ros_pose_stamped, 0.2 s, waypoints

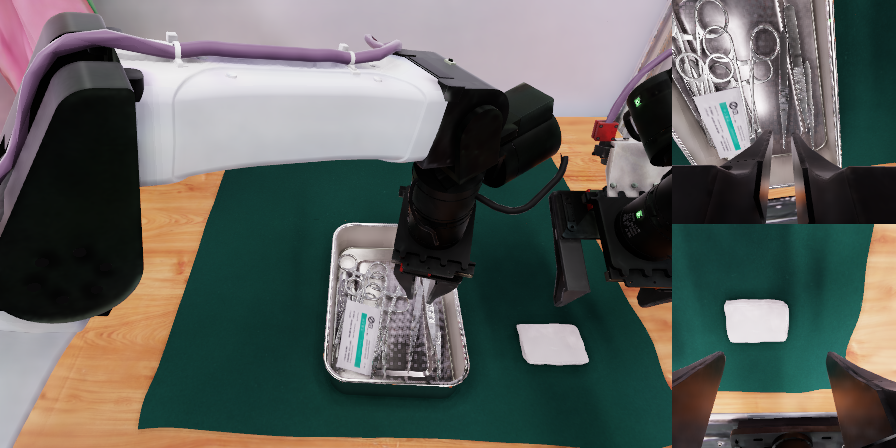R 221 -285 103, 39 -1 -92, -1 -100 0, 84. L 241 -97 82, 29 -6 -95, -24 -97 -1, 17. Camera -69 -10 494, 71 2 -70, 2 -100 -1
right_pose: {position: {x: 0.2212, y: -0.2849, z: 0.1028}, orientation: {x: 0.979, y: -0.005, z: 0.201, w: 0.002}}
right_gripper: {position: 0.0844}
left_pose: {position: {x: 0.2409, y: -0.0971, z: 0.0819}, orientation: {x: 0.982, y: -0.119, z: 0.150, w: 0.015}}
left_gripper: {position: 0.0169}

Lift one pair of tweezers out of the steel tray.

right_pose: {position: {x: 0.2237, y: -0.2838, z: 0.1082}, orientation: {x: 0.979, y: -0.003, z: 0.202, w: 0.000}}
right_gripper: {position: 0.0846}
left_pose: {position: {x: 0.2415, y: -0.0969, z: 0.0659}, orientation: {x: 0.982, y: -0.111, z: 0.150, w: 0.013}}
left_gripper: {position: 0.0166}
